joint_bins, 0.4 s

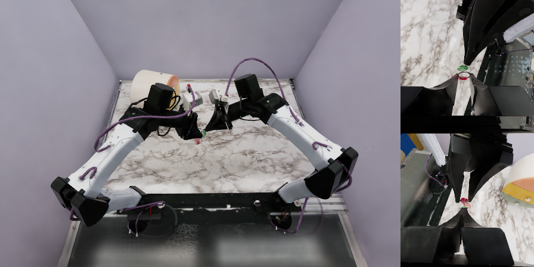R joints 33 88 86 -42 -62 -39, 228 9 295, -20 92 -32, 98 21 -2, 2. L joints -33 74 77 -43 40 6, 220 46 283, 16 -85 -50, -87 -36 33, 30. Camera -113 44 852, 49 -1 -87, -1 -100 0

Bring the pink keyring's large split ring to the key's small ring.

128 128 128 128 128 128 0 128 128 126 128 129 129 44
